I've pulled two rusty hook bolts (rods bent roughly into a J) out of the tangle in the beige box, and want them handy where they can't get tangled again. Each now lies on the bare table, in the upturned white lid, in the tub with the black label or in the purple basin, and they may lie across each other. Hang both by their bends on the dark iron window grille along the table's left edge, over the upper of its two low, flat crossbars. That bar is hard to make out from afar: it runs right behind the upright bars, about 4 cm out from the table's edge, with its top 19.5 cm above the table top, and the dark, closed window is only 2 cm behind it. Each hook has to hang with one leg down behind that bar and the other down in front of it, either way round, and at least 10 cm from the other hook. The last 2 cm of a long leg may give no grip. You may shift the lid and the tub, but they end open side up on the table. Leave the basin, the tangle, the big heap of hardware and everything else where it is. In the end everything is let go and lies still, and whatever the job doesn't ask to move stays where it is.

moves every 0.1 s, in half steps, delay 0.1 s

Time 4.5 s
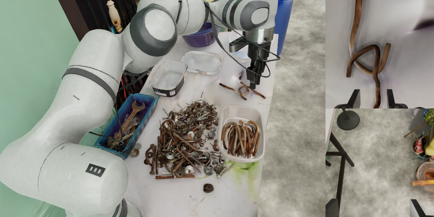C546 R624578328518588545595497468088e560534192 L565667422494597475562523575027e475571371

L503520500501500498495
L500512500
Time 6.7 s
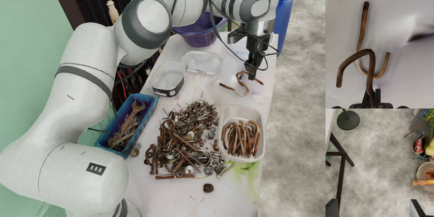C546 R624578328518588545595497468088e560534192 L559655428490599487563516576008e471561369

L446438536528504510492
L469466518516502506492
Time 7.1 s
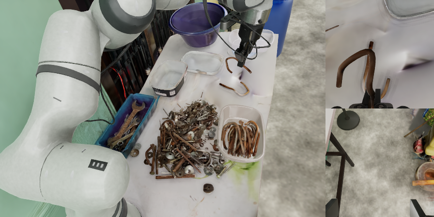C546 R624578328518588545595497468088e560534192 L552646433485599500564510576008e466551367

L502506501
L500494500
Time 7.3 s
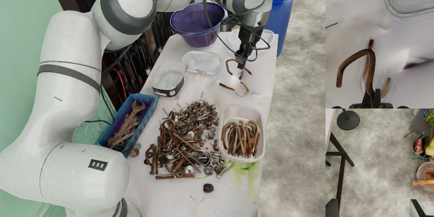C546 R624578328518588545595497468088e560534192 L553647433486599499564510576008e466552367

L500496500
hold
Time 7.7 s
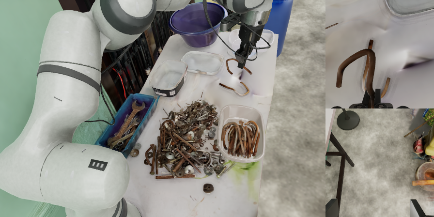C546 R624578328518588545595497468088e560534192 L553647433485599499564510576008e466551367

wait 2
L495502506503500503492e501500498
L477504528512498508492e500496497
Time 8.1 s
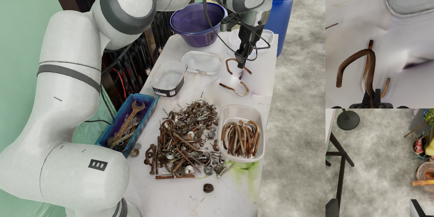C546 R624578328518588545595497468088e560534192 L552647433485599499564510576008e466551367

L451508558525496513492e497488495
L429506584537496518492e495478490
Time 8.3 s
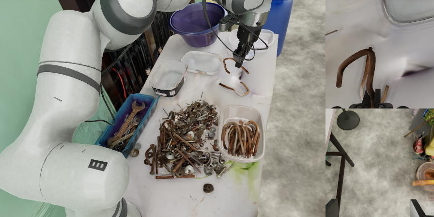C546 R624578328518588545595497468088e560534192 L548648439480598507562507578008e466550367

L409498601544498522492e493472486
L396486614550498524492e490468484
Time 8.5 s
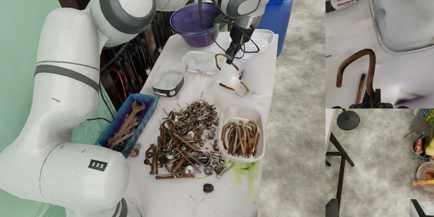C546 R624578328518588545595497468088e560534192 L538648450473594522561499579008e465548366

L385472620555500525492e489464483
L380458621556504524492e486460480
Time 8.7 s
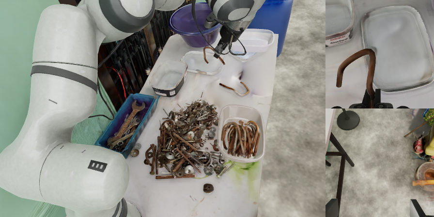C546 R624578328518588545595497468088e560534192 L526645462464585539561490579008e464545364

L376446613556508524492e484458476
L375436601552512523492e481456473
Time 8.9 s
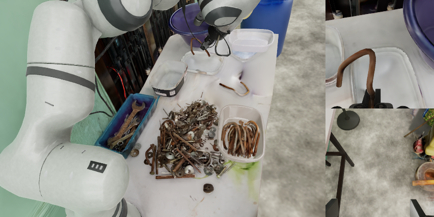C546 R624578328518588545595497468088e560534192 L513639475458572556564480574008e462541362

L379434584546514520492e479456472
L384436567537516518492e480458470
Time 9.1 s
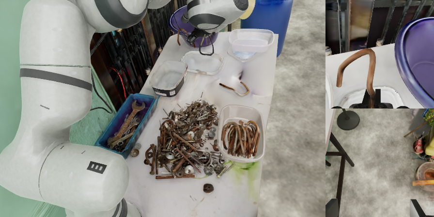C546 R624578328518588545595497468088e560534192 L500632484456558569569473567008e460537360

L391442549531516516492e480460470
L401450534525514513492e482464472
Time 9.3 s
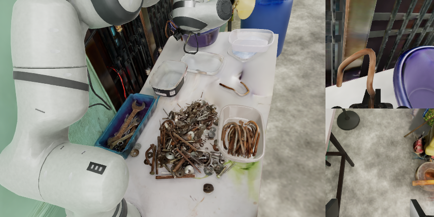C546 R624578328518588545595497468088e560534192 L488626490457547577575471560008e458533357

L415460520519512511492e484470476
L430468512514510509492e487476478
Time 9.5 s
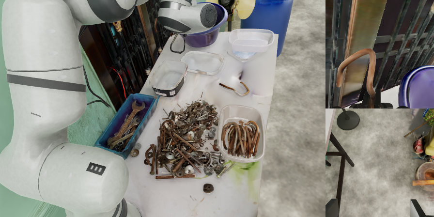C546 R624578328518588545595497468088e560534192 L479622493458540582578470555008e456530355

L449476504508508506492e490480481
L472486500505506504492e495488488
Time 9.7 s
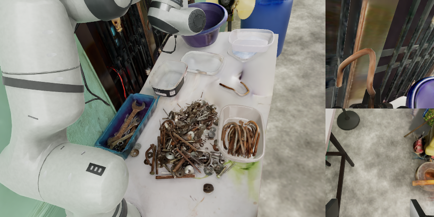C546 R624578328518588545595497468088e560534192 L473620494460537584581470551008e454528353

L491494498e500494494
hold
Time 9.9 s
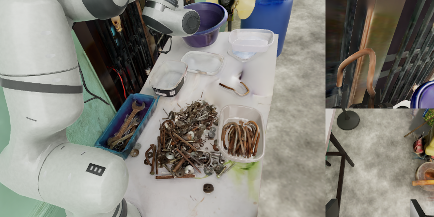C546 R624578328518588545595497468088e560534192 L471619493461536585581470550008e454527353

hold
hold
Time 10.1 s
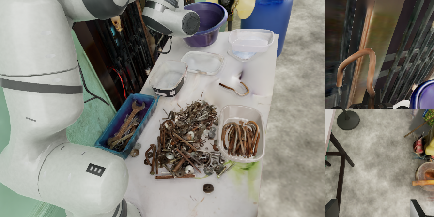C546 R624578328518588545595497468088e560534192 L472619493461536585581470550008e454527353

hold
hold
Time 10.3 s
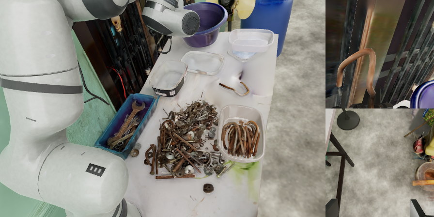C546 R624578328518588545595497468088e560534192 L472619493461536585581470550008e454527352

hold
hold
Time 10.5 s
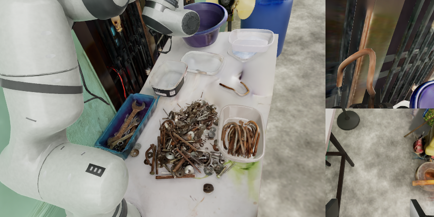C546 R624578328518588545595497468088e560534192 L472619493461535585581470550008e454527352

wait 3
L477500509498500499492
L453500518497500497492
L439502519
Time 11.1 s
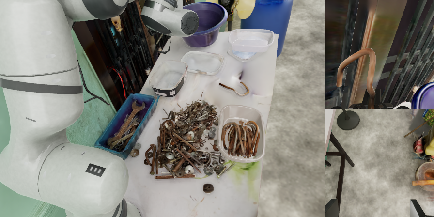C546 R624578328518588545595497468088e560534192 L467619495461536584581470551008e453527353

L444504513
L458508504498502499492
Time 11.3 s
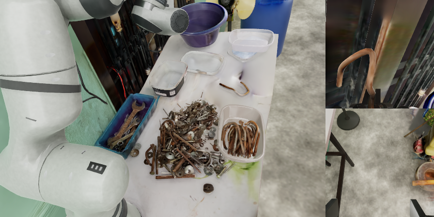C546 R624578328518588545595497468088e560534192 L461619496461537584581470551008e451527353

L459510502
L469522503493500489492
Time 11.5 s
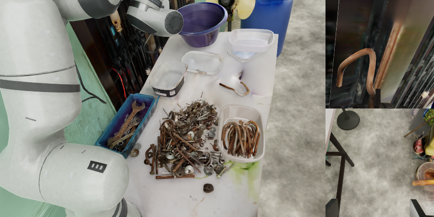C546 R624578328518588545595497468088e560534192 L457620496461538584581470550008e449527353

L485536503491498482492
L500528503493498486492
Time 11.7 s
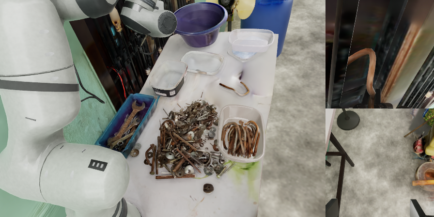C546 R624578328518588545595497468088e560534192 L454624496464543583579466552008e448527354

L502524504495498490492
L507524501495500488492
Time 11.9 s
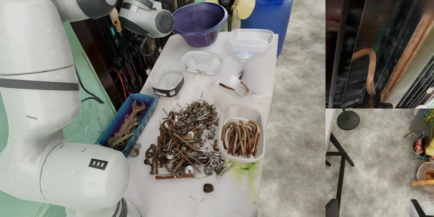C546 R624578328518588545595497468088e560534192 L455626496464545582577465553008e447528355

L502526501493500486492e476510513
L497518503496500492492e477508512
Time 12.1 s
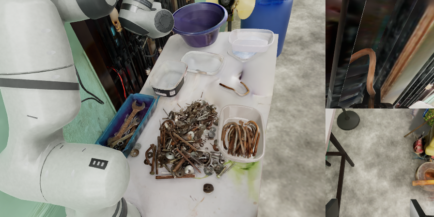C546 R624578328518588545595497468088e560534192 L455629496466548581575462554008e446529356

L500512503497500495492
L506512502497500495492
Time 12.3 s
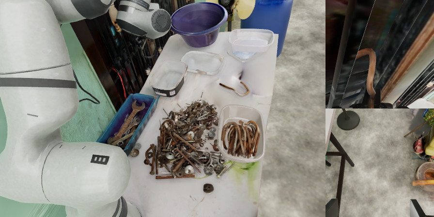C546 R624578328518588545595497468088e560534192 L454629496467550580575462554008e444529357

L506516502496498492492
L499518504495498490492
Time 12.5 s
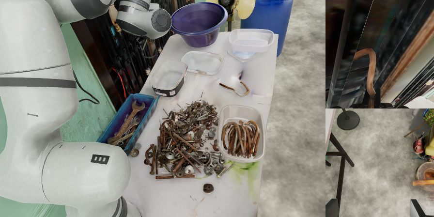C546 R624578328518588545595497468088e560534192 L455631496468551580573460555008e444530357

L500516503494500492492
L502512504497500495492
